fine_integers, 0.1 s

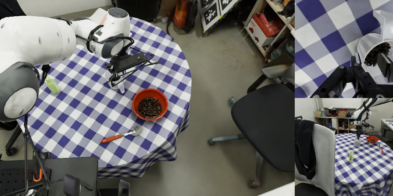R 591 -398 82, -6 10 -99, -47 87 12, 35. Camera 15 -503 931, 46 -2 -89, -5 -100 0
59072,-39768,8168,7570,-30063,-1782,3536

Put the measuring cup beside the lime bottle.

59765,-40202,7362,7715,-30155,-1546,4
